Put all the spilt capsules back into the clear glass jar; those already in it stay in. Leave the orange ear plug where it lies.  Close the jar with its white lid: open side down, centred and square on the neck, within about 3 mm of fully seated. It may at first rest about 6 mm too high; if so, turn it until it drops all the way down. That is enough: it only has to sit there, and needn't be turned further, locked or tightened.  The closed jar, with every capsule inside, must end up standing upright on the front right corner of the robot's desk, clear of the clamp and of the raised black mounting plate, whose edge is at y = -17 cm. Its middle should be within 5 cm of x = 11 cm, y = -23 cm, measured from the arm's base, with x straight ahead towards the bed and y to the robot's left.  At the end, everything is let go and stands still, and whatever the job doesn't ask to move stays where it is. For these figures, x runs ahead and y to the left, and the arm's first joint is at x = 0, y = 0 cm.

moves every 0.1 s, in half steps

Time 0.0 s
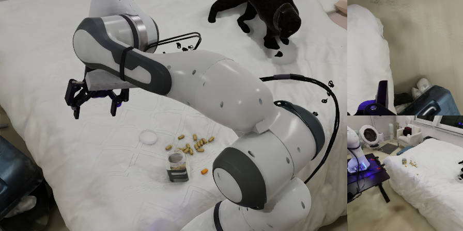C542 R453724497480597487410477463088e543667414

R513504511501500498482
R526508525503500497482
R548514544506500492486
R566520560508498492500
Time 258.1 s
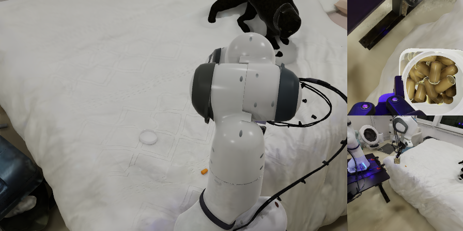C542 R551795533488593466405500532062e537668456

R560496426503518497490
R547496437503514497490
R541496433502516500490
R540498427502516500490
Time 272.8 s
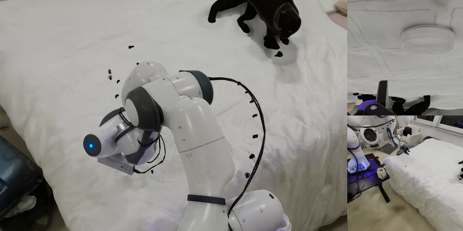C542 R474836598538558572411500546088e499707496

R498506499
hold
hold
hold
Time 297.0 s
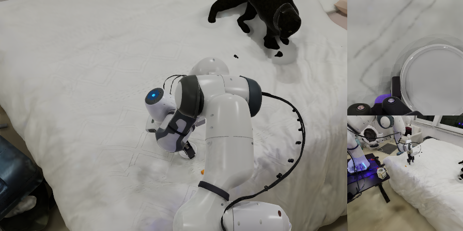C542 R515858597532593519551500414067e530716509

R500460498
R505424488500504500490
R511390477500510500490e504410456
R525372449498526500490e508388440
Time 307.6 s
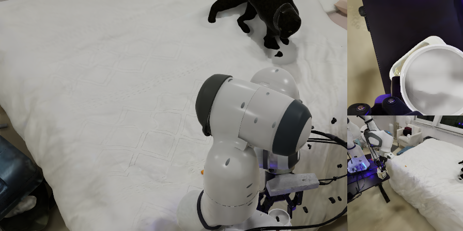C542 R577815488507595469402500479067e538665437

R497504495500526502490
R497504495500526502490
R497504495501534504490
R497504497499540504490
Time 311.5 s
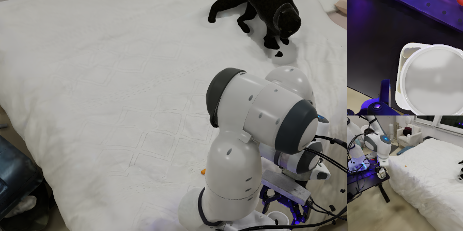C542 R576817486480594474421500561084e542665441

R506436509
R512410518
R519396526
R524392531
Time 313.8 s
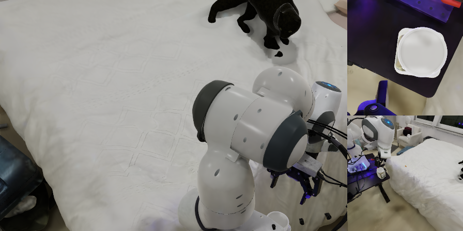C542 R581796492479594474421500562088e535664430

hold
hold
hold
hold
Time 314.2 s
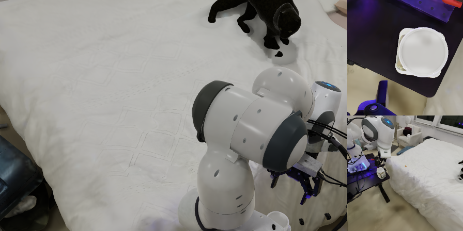C542 R581795492480594474421500561088e535664430

hold
hold
hold
hold
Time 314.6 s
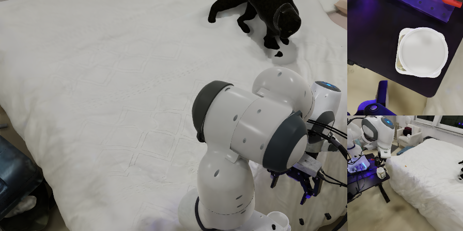C542 R581795492480594474421500561088e535664430

hold
hold
hold
hold
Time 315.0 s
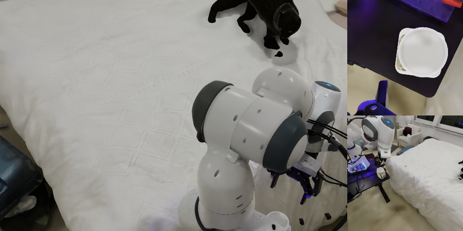C542 R581795492480594474421500561088e535664430

hold
hold
hold
hold
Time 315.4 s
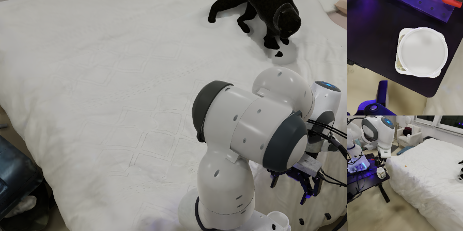C542 R581795492480594474421500561088e535664430

done
